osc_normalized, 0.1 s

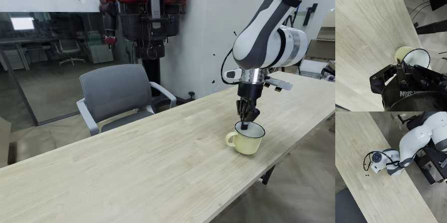R 516 -133 76, -12 10 -99, -80 59 15, 9. Camera 275 389 432, 70 -51 -50, -60 -80 -2

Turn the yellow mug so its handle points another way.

[-0.001, 0.004, -0.013, 0.002, 0.000, 0.019, 0.99]
